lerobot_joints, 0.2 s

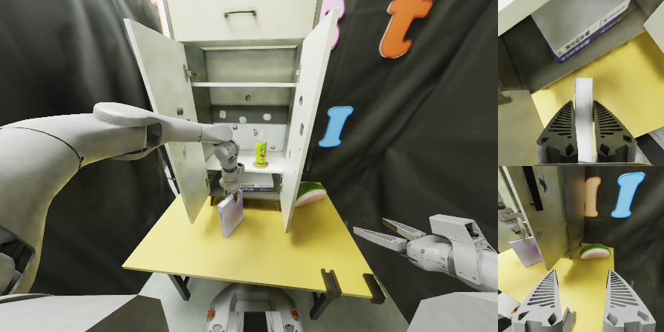R joints -124 -5 61 -150 28 -41 49, 193 -400 343, 84 22 -49, 25 -97 1, 119. L joints -25 23 112 -72 -124 61 30, 459 115 219, 22 3 -97, -54 -83 -15, 48. Base. Camera -116 24 765, 86 0 -50, 0 -100 0
{"right_j1.pos": -123.7, "right_j2.pos": -5.3, "right_j3.pos": 60.8, "right_j4.pos": -149.9, "right_j5.pos": 27.6, "right_j6.pos": -41.2, "right_j7.pos": 49.0, "right_grip.pos": 99, "left_j1.pos": -25.4, "left_j2.pos": 23.5, "left_j3.pos": 112.3, "left_j4.pos": -71.7, "left_j5.pos": -124.0, "left_j6.pos": 61.0, "left_j7.pos": 30.4, "left_grip.pos": 40, "forward.pos": 0.0, "left.pos": 0.0, "turn_left.pos": 0.0}

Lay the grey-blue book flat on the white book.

{"right_j1.pos": -123.7, "right_j2.pos": -5.3, "right_j3.pos": 60.8, "right_j4.pos": -149.9, "right_j5.pos": 27.6, "right_j6.pos": -41.2, "right_j7.pos": 49.0, "right_grip.pos": 99, "left_j1.pos": -25.4, "left_j2.pos": 23.4, "left_j3.pos": 112.0, "left_j4.pos": -71.6, "left_j5.pos": -124.0, "left_j6.pos": 61.0, "left_j7.pos": 30.4, "left_grip.pos": 47, "forward.pos": 0.0, "left.pos": 0.0, "turn_left.pos": 0.0}
